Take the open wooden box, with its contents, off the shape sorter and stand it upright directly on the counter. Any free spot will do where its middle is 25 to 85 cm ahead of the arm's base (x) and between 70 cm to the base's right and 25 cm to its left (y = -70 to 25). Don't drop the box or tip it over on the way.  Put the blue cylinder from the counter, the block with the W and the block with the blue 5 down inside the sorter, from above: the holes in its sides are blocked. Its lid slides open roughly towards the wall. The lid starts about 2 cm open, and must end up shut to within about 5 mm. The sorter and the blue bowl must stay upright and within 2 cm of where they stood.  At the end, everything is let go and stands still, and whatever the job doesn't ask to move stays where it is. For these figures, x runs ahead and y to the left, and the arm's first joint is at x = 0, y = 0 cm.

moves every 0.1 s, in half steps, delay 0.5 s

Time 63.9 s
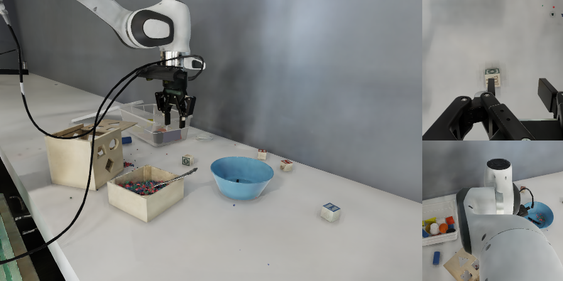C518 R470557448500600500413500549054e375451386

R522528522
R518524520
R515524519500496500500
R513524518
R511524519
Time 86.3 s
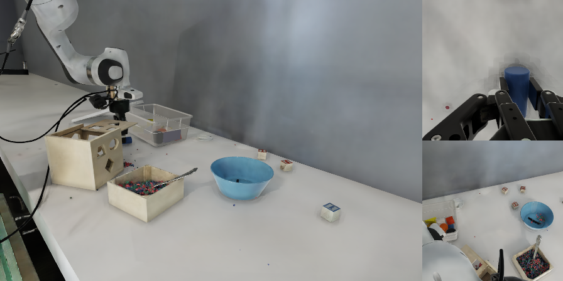C518 R409588494499600499447501584029e375456402

R499504498
R499504498
R499480498
R499454498
R499408498
R499362498
R495326491
R491356492
R487354485500494504490
R484366452498494505490
R485364426499492507490
R490386405499492507490
R489412391500492504490
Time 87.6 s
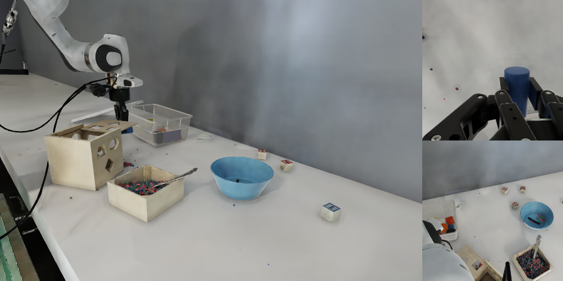C518 R410574494502600499449501586029e370453397

R486440386500492504490
R482462407500492504490
R482468407501492506490
R483470404501492506490
R483468397501492506490
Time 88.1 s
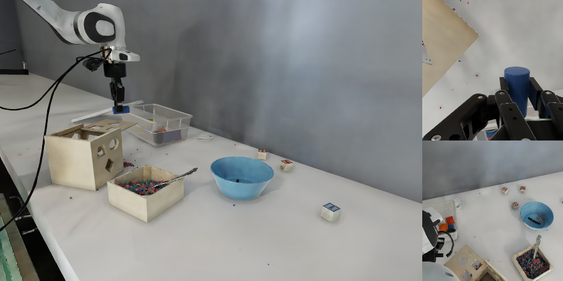C518 R410553486501600499448502585028e358449385

R484470415503492505490
R481470414503492505490
R480472408502492503490
R481474398503492505490
R482476416503492505490
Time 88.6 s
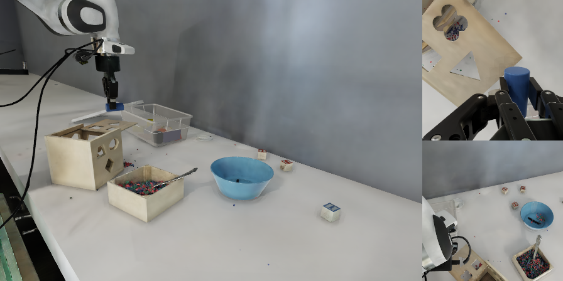C518 R410548470501600498447502585028e348448374

R481476414505492504490
R481478410505492504490
R482480400502490503490
R483482418502492503490
R484484419504492502490
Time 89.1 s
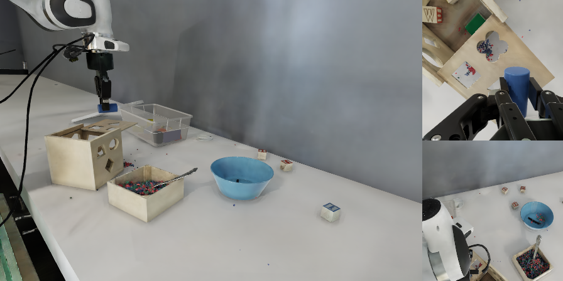C518 R411546454501600498446503584028e339450364

R486486423503492501490
R490488425501490502490
R491486431500492500490
R492486440500492500490
R491486452500492500490
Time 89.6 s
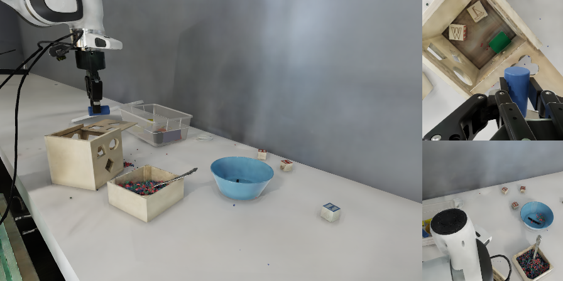C518 R410545440500600499445501584028e330454354

R493490460500492500490
R494494465498492501490
R495496466498492501490
R496496468498492501490
R497496470499492503490
